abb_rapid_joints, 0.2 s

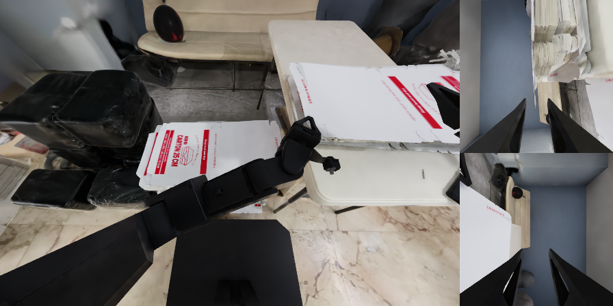R joints -13 109 56 -130 13 -43 9, 446 -337 269, 91 42 0, 0 0 100, 43. L joints 24 2 -65 104 -69 -30 -41, 488 -185 99, 85 -52 -4, 0 9 -100, 35. Torso joints 138. Base. Camera 217 26 408, 50 0 -87, 0 -100 1
T_ROB_R: MoveAbsJ [-13.4,108.7,55.9,-129.7,12.9,-43.3,8.8], vmax, fine, tool0;
T_ROB_R: g_MoveTo 42.9;
T_ROB_L: MoveAbsJ [23.9,2.5,-65.4,104.0,-69.1,-29.6,-41.3], vmax, fine, tool0;
T_ROB_L: g_MoveTo 34.9;
Set_torso [138.1];
Set_base [0.0,0.0,0.0];

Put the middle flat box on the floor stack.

T_ROB_R: g_MoveTo 43.6;
T_ROB_L: MoveAbsJ [23.9,2.5,-65.4,103.8,-69.1,-29.4,-41.3], vmax, fine, tool0;
T_ROB_L: g_MoveTo 36.4;
